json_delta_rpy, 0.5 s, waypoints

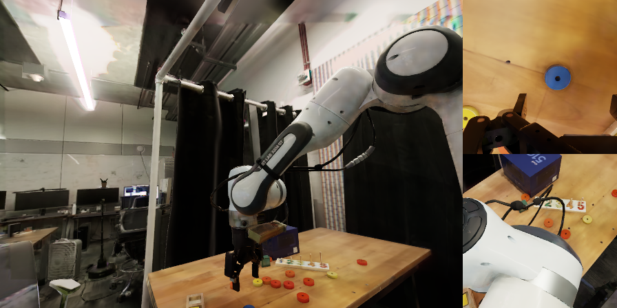R 455 238 77, -1 1 -100, -39 92 1, 82. Camera -84 503 379, 90 -40 14, -40 -92 -5

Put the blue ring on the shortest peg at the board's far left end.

{"arm": {"position": {"x": 4.5, "y": 2.8, "z": -1.1}, "rotation": {"roll": -0.6, "pitch": -0.2, "yaw": -0.3}}}
